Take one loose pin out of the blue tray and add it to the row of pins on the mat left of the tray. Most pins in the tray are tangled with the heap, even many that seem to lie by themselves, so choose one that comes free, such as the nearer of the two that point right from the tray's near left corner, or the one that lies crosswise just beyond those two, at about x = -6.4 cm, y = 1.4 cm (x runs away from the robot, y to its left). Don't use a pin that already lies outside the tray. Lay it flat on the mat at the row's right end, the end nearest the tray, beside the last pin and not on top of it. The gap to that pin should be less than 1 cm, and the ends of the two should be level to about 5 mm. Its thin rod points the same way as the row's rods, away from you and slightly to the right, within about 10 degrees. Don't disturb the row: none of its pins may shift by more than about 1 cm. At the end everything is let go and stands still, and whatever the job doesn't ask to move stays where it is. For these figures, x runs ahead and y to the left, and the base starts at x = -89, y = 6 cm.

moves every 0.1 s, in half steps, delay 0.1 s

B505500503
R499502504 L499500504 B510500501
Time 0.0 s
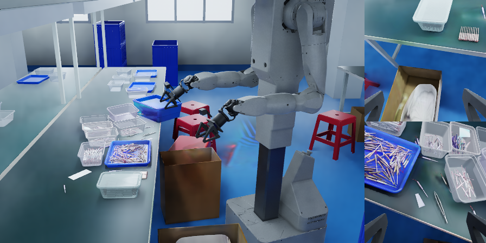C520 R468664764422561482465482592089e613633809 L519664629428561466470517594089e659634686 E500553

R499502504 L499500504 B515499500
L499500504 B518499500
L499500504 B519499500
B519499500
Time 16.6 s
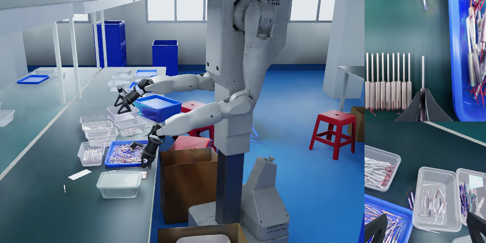C520 R402664741423561482465482592089e547633786 L448715657459591498498501600005e572633675 E500553

L495504502e496500488
L494498500e498500487
L494496498
L496498494
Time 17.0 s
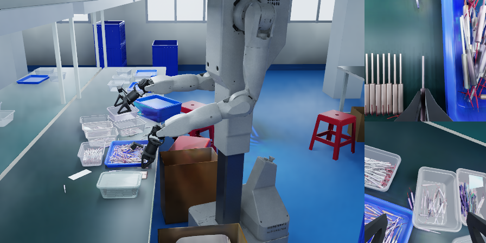C520 R402664741423561482465482592089e547633786 L447716658459591499498500600005e572633674 E500553

L497498497
L497498497
L497498497
hold
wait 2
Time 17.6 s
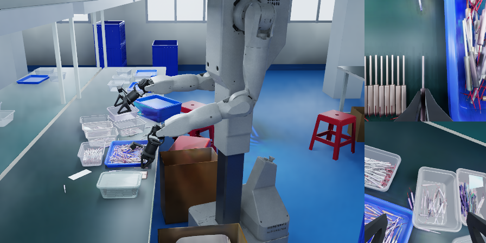C520 R402664741423561482465482592089e547633786 L447716658459591499498500600005e572633674 E500553

hold
L501506496
L501510492
L501510492
L502508490
L500506489
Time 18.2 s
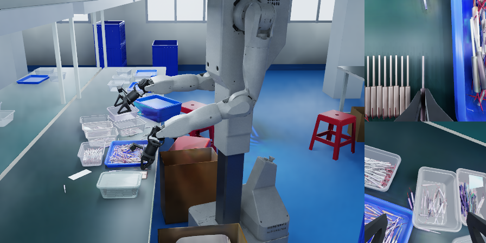C520 R402664741423561482465482592089e547633786 L447717656459591498498501600005e571633673 E500553

L499504491
L500504494
L499504497
Le500500487
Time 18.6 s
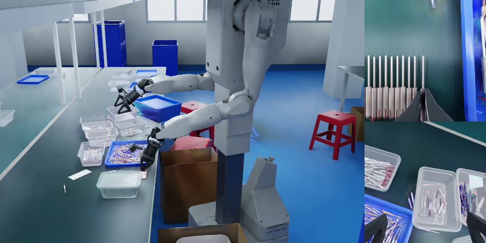C520 R402664741423561482465482592089e547633786 L447718654458591498498501600005e571632672 E500553

Le502500488
hold
hold
hold
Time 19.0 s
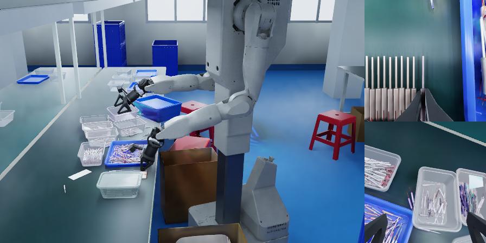C520 R402664741423561482465482592089e547633786 L447718654458591499498500600005e571632671 E500553

hold
hold
L501500503500500500514
L501500504500500500505
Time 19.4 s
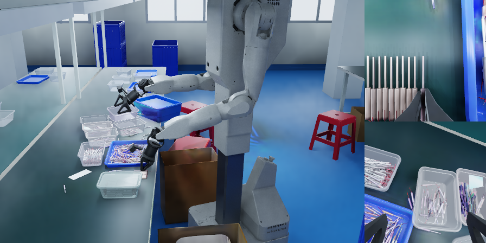C520 R402664741423561482465482592089e547633786 L447718654458591499498500600009e571632671 E500553

L501488504
L499476502
L506452500501500509509
L515436501500500517510
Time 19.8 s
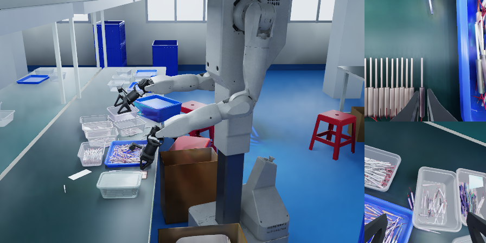C520 R402664741423561482465482592089e547633786 L445712655456590499498500600013e575633671 E500553

L543428499498500523537
L559426500499500525532
L551460501502500513518
L528494499
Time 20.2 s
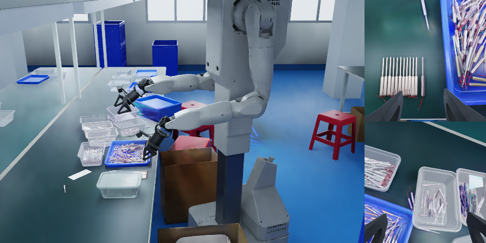C520 R402664741423561482465482592089e547633786 L453698655443582498498501600049e587634671 E500553

L503504499
L494494500
L496494501
hold
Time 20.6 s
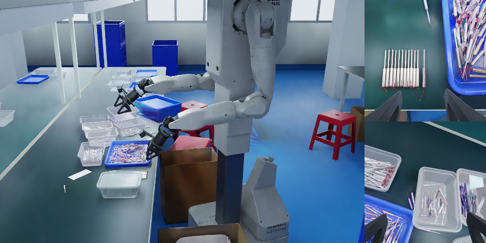C520 R402664741423561482465482592089e547633786 L454699654444582498498501600049e590634671 E500553

hold
hold
hold
hold
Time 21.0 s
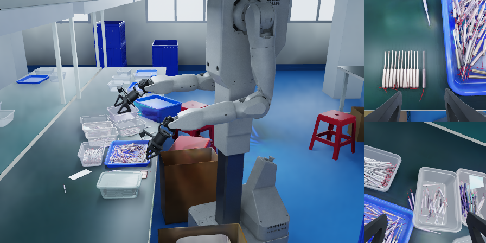C520 R402664741423561482465482592089e547633786 L454699654443582498498501600049e590634671 E500553

hold
hold
hold
hold
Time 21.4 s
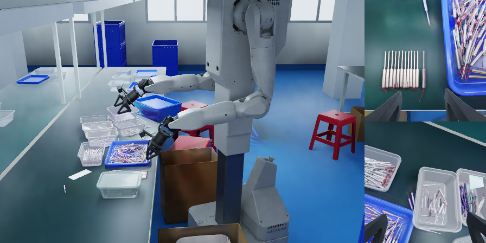C520 R402664741423561482465482592089e547633786 L454699654443582498498500600049e590634671 E500553

hold
hold
hold
hold
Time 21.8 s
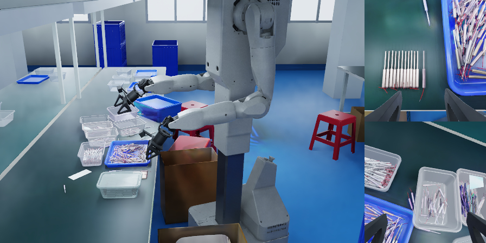C520 R402664741423561482465482592089e547633786 L454699654443582498498500600049e590634671 E500553

done
